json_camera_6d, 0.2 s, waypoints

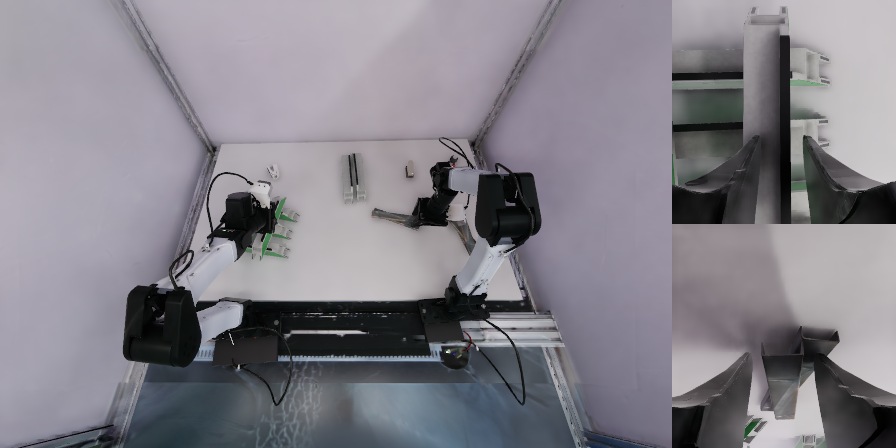R 292 -19 953, -4 50 87, -18 85 -49, 45. L -218 -17 871, 20 -37 91, 97 19 -14, 27. Camera 852, -3 -49 -87
{"right": {"position": [0.292, -0.019, 0.953], "rotation": [0.983, 0.175, -0.057, -0.180, 0.850, -0.495], "gripper": 0.045}, "left": {"position": [-0.218, -0.017, 0.871], "rotation": [0.121, -0.909, -0.398, 0.973, 0.189, -0.136], "gripper": 0.027}}

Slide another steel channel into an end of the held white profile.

{"right": {"position": [0.292, -0.019, 0.953], "rotation": [0.983, 0.176, -0.058, -0.182, 0.850, -0.494], "gripper": 0.041}, "left": {"position": [-0.218, -0.010, 0.874], "rotation": [0.122, -0.920, -0.373, 0.972, 0.186, -0.141], "gripper": 0.024}}
